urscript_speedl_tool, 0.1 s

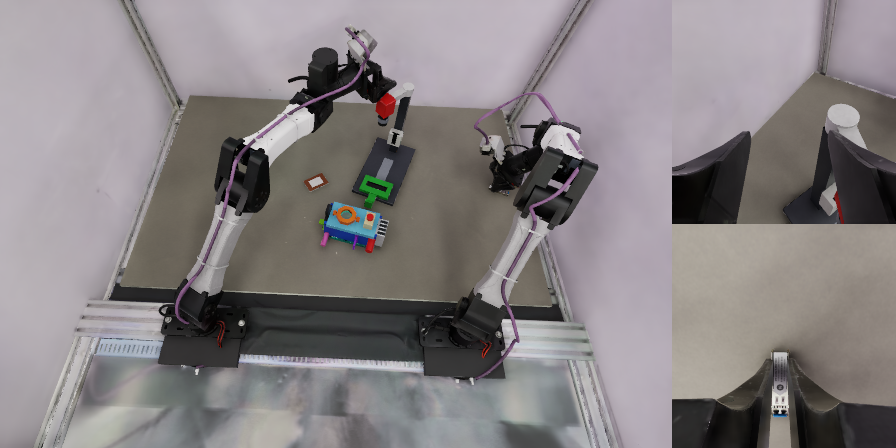R 488 852 611, -45 87 21, 45 2 89, 12. L 134 599 777, 85 -6 52, 52 1 -85, 65. Camera 869, 1 87 49, 100 -2 0

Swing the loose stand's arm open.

speedl(in_tool([0.000, 0.000, 0.000, 0.00, 0.00, 0.00]), a=5) # right
rq_move(255) # right
speedl(in_tool([0.004, 0.000, 0.001, -0.01, -0.03, 0.01]), a=5) # left
rq_move(69) # left
